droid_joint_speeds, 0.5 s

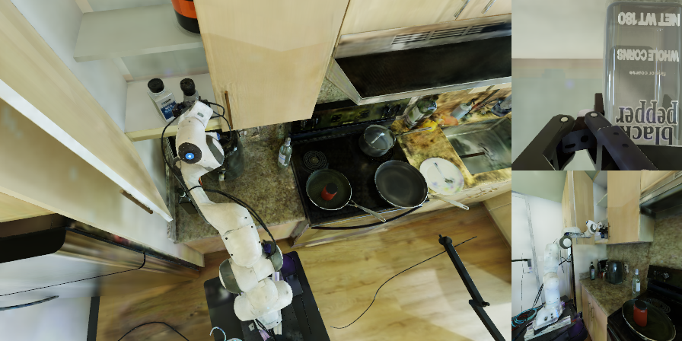R joints 0 8 7 -70 -25 145 24, 763 50 732, 93 -12 -36, 13 99 1, 55. Camera 54 12 1446, 42 -13 -90, -31 -95 0

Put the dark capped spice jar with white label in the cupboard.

[-0.01, 0.00, 0.01, 0.00, 0.00, 0.00, 0.00, 0.83]
